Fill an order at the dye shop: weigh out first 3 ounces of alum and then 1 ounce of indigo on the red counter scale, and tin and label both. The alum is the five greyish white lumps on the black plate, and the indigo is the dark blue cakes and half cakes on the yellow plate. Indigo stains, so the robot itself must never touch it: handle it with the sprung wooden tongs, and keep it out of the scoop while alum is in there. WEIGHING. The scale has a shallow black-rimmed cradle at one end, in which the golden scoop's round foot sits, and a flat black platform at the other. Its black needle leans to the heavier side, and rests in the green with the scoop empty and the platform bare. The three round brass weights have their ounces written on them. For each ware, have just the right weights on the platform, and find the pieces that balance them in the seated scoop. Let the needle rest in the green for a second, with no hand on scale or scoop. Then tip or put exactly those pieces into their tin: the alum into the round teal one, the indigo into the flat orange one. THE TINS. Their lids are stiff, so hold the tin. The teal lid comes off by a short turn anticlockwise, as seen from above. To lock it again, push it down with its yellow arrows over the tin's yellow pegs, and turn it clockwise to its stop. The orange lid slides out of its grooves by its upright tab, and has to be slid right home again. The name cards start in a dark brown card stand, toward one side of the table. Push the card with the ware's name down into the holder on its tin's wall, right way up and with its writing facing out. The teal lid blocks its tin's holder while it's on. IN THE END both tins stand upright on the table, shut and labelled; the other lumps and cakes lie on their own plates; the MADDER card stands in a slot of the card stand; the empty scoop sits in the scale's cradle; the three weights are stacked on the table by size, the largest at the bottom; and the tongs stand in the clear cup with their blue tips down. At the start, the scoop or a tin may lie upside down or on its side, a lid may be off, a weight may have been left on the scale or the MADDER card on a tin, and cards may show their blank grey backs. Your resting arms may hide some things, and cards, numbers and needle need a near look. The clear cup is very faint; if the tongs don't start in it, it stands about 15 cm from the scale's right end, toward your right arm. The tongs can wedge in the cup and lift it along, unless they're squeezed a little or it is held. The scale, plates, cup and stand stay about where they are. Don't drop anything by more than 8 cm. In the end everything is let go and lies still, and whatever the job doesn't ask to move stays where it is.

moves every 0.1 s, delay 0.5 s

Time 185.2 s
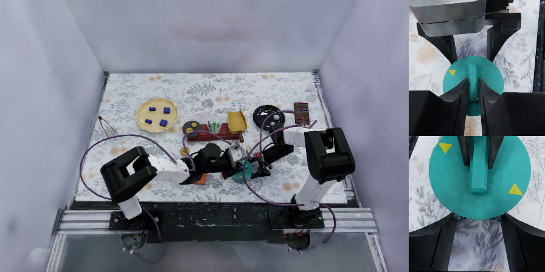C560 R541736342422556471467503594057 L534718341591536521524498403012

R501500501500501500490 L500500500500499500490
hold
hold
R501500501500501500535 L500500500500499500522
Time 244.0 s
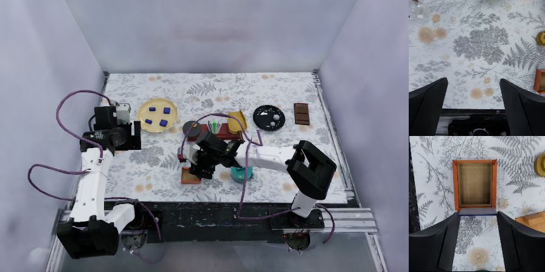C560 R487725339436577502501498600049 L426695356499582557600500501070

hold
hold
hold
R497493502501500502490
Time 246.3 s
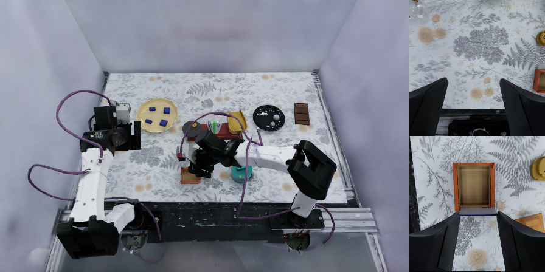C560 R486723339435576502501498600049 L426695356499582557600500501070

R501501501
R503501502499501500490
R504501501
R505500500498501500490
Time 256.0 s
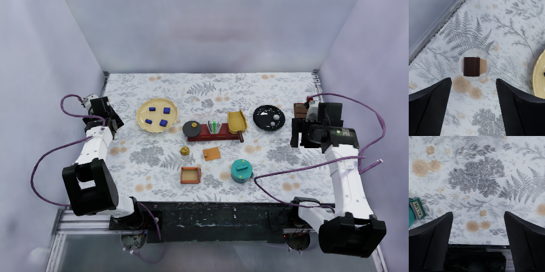C560 R585695358498583556600501502069 L393708381450568554574502567060

L491499513
L490500515
L491501516503502500500
L493501516503503501500
L494500516503503501500
L494499515503503501500
L496497513502503501500
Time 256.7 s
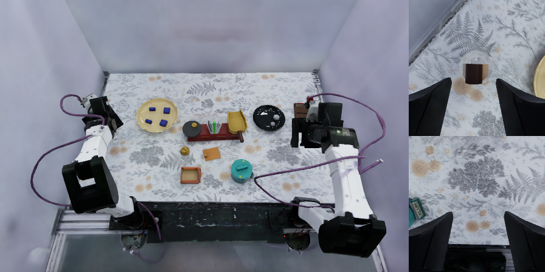C560 R585695358498583556600501501069 L390709382449568553573502568060

L497495511502503501500
L498493509503503501500
L499493508503503501500
L499493507502503501500
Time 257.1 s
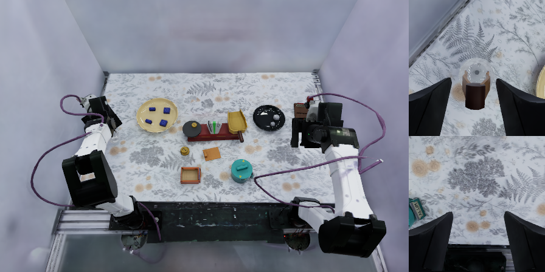C560 R585695358498583556600501501069 L389712384449568553573502568060

L499494506502503500500
L499495506501503500460
L499496505501502500460
L500498503501501500472
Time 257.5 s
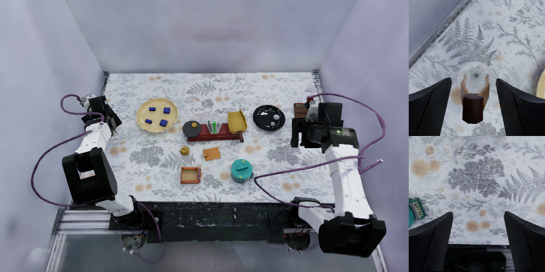C560 R585695358498583556600501501069 L388712385449568553573501568060

hold
hold
hold
L501502499
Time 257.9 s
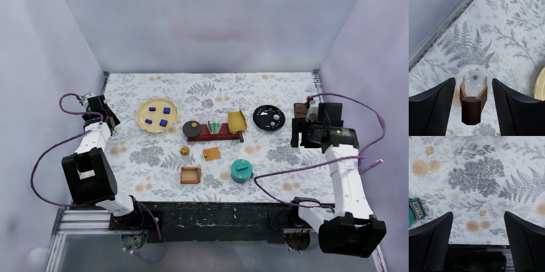C560 R585695358498583556600501501069 L388711387450567555574501567023

L500496499
L500490499
L501484498
L501479498
L502479495
L502479493
L503479491
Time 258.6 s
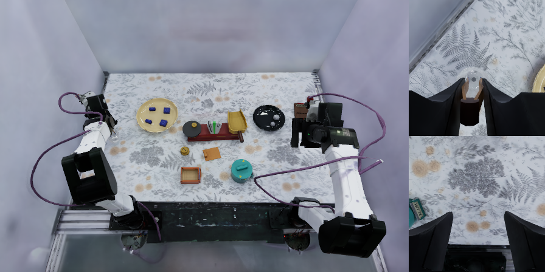C560 R585695358498583556600501501069 L388710387450566556575500566023

L503477491
L503482489498500500500
L503486488497500499500
L504491488
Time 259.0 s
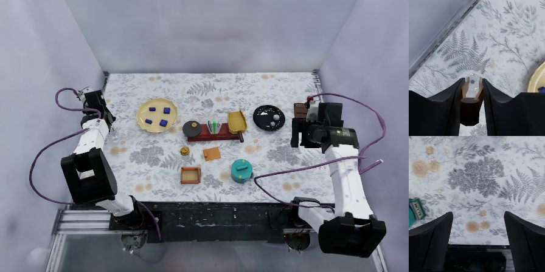C560 R585695358498583556600501501069 L387705389450566557575500566023

L503493489
L502493491
L502492492
L502492493
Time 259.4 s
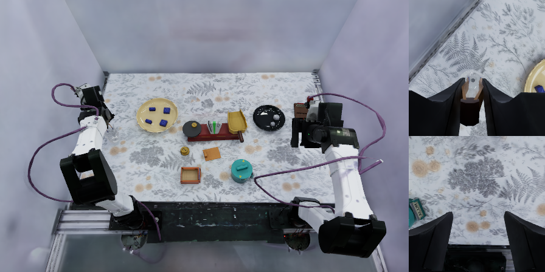C560 R585695358498583556600501501069 L387701389451567556575500566023

L502491493
L501491494
L501493496
L500496499
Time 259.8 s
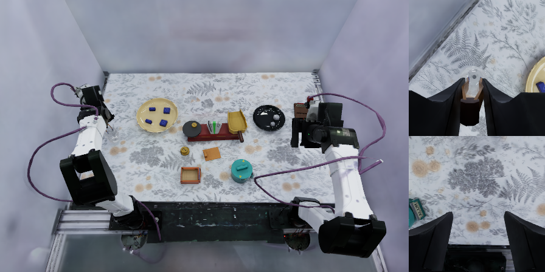C560 R585695358498583556600501501069 L388702388451568554575501566023

hold
L500502501
L500503501
L500503501
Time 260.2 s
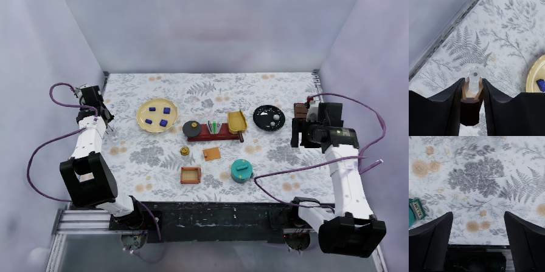C560 R585695358498583556600501501069 L388699386451568555575501566023

L500502501
L500502501
L500502501
L500502501
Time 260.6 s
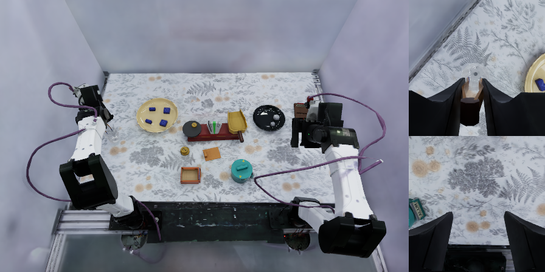C560 R585695358498583556600501501069 L388699386451568555575501566023

L500502501
L500502501
L500502501
L500502501
L500502501
L500502501
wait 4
L501483505503501501500
L503467509505502502500
L525478513502513501500
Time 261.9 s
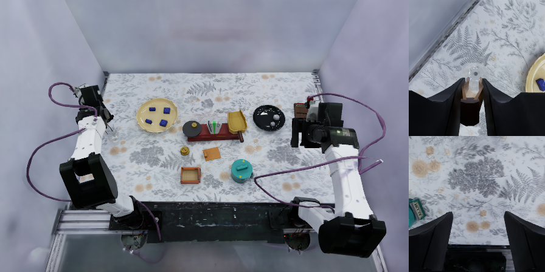C560 R585695358498583556600501501069 L388699386451568554575501566023

L547499514497523500500
L566521514492532499500
L574529515490537499500
L573524519492537499500
L571518524495538500500
L572516525496538500500
L573511527498539500500
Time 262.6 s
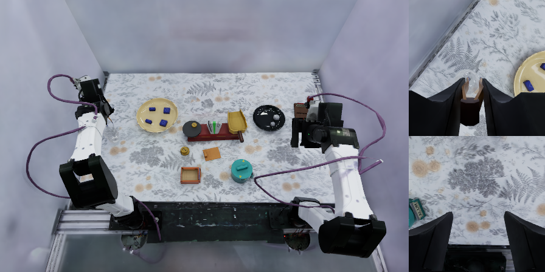C560 R585695358498583556600501501069 L396693392458565563584500555023

L572507528500538499500
L570507527500538499500
L560511521500533499500
L550514517500528499500
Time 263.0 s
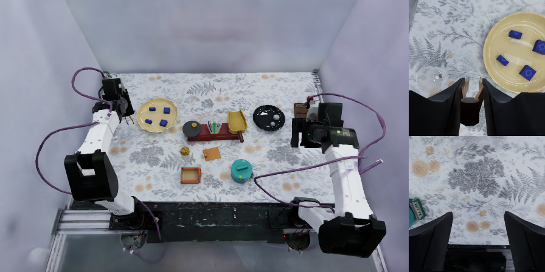C560 R585695358498583556600501501069 L418700398483572568597503522023

L533521505498519499506
L521525497497513499506
L512517495498508499500
L508511495499505499500
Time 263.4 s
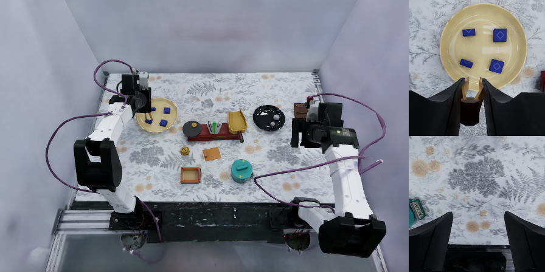C560 R585695358498583556600501501069 L437704407507573568599502488023

L507510494499504499500
L507509494498504499500
L506510493498504499500
L506509493498504499500
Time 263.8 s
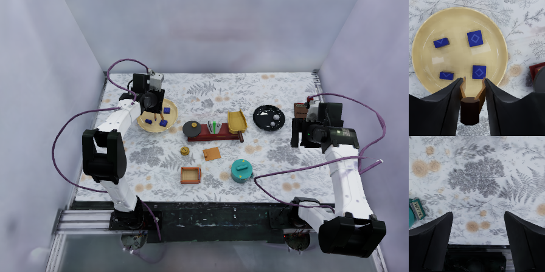C560 R585695358498583556600501501069 L444710409516575564597502474029

L505509493498503499500
L504505496
L502500499
L501498501
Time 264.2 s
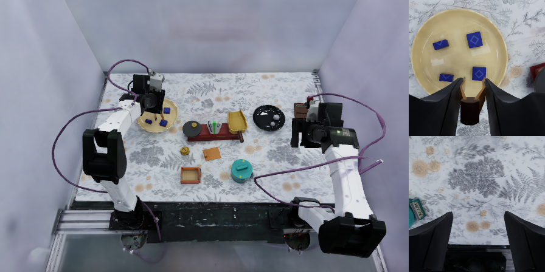C560 R585695358498583556600501501069 L445710409517574565596502473029

hold
hold
hold
L501490504497500501500
